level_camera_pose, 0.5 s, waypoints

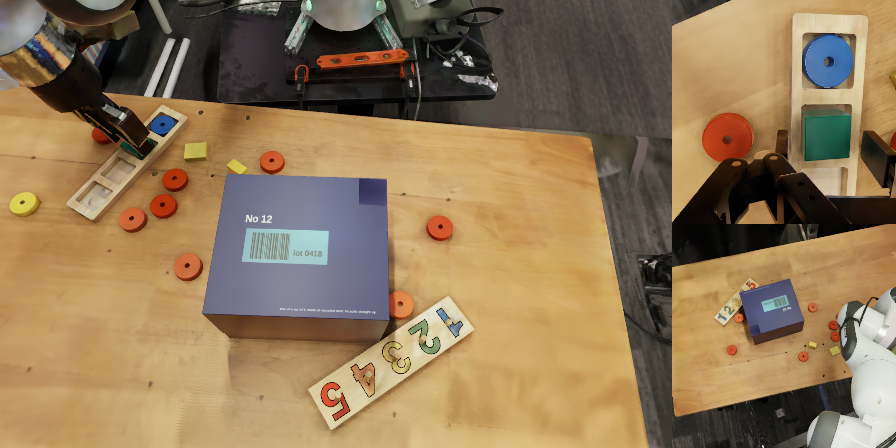R -305 524 401, 17 98 7, 86 -12 -50, 52. Camera 556, 0 89 45, 100 -1 0
R424631350517598507586488450052

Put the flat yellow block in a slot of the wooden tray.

R430624350512599507593491463062
